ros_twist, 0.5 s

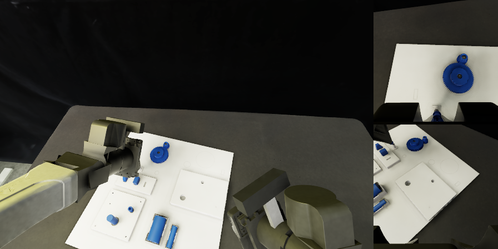R 300 -133 102, 55 43 -72, 60 -80 -1, 50. L 437 170 46, 62 -9 -78, -14 -99 0, 10. Camera 198 -25 569, 62 9 -78, 10 -99 -3

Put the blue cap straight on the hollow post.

right_twist: {linear: {x: 0.000, y: 0.001, z: 0.000}, angular: {x: 0.00, y: -0.01, z: 0.00}}
right_gripper: {position: 0.050}
left_twist: {linear: {x: 0.000, y: 0.006, z: -0.014}, angular: {x: 0.02, y: 0.02, z: 0.02}}
left_gripper: {position: 0.000}
